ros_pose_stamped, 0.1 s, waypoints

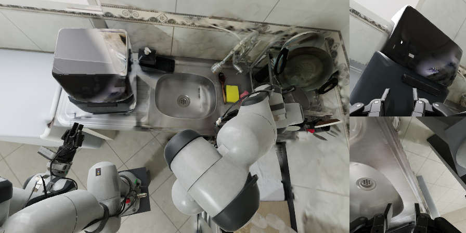R 232 -358 199, 14 54 -83, -84 51 19, 40. L 330 369 195, 89 -45 9, -44 -77 47, 40. Camera 97 -13 1014, 25 -12 -96, -16 -98 8
right_pose: {position: {x: 0.2324, y: -0.3582, z: 0.1994}, orientation: {x: -0.446, y: 0.847, z: 0.213, w: 0.197}}
right_gripper: {position: 0.0401}
left_pose: {position: {x: 0.3305, y: 0.3695, z: 0.1953}, orientation: {x: 0.676, y: 0.008, z: 0.652, w: 0.343}}
left_gripper: {position: 0.0401}

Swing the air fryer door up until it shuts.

finished: true
